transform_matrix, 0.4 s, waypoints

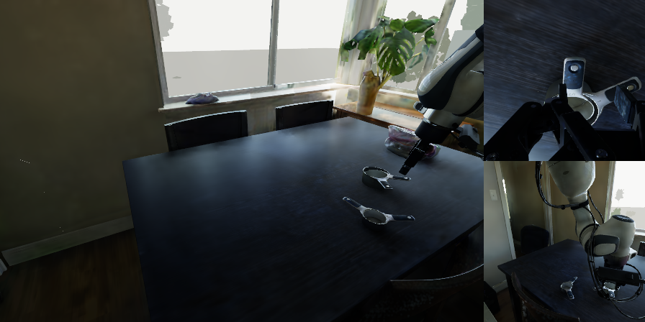R 549 -291 97, 21 10 -97, -35 94 2, 53. Camera 195 499 475, 79 -42 -46, -47 -88 0
matrix: -0.914 -0.347 0.210 0.549 -0.333 0.938 0.097 -0.291 -0.230 0.019 -0.973 0.097; gripper: 0.053

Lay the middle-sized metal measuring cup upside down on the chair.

matrix: -0.911 -0.341 0.232 0.559 -0.329 0.940 0.090 -0.297 -0.249 0.006 -0.969 0.091
